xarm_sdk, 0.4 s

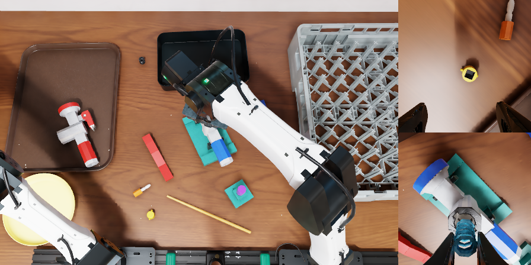R 337 17 161, 24 -7 -97, -35 -94 -2, 17. L 364 650 95, 21 20 -96, 71 -70 1, 54. Camera 29 38 898, 34 1 -94, 1 -100 0
right.set_servo_cartesian([337.3, 17.0, 160.9, -178.7, -14.1, -20.6])
right.set_gripper_position(159)
left.set_servo_cartesian([363.8, 649.7, 95.1, 179.6, -17.0, 45.7])
left.set_gripper_position(503)

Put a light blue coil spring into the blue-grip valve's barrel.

right.set_servo_cartesian([337.2, 16.9, 160.7, -178.8, -14.1, -20.6])
right.set_gripper_position(98)
left.set_servo_cartesian([368.6, 647.2, 64.3, 180.5, -15.1, 44.3])
left.set_gripper_position(510)
